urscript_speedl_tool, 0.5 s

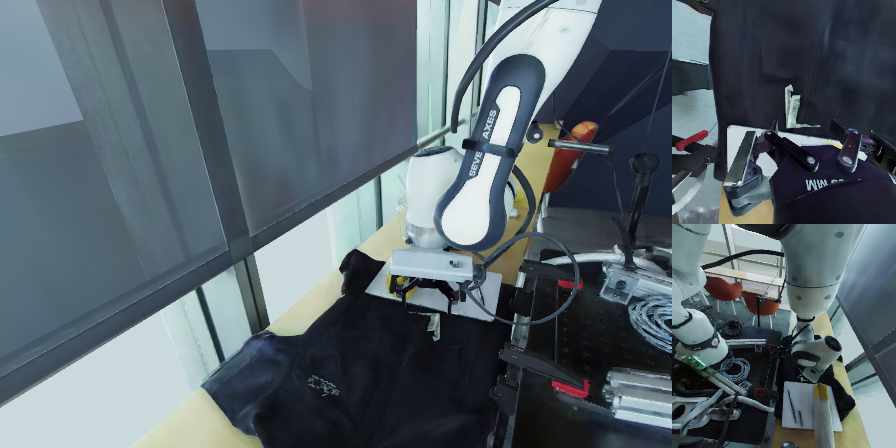R 150 473 563, -2 100 0, -95 -1 30, 89. Camera 515, -4 41 91, 100 9 0

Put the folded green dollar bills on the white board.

speedl(in_tool([0.000, 0.000, 0.025, 0.00, 0.00, 0.00]), a=5)
rq_move(0)
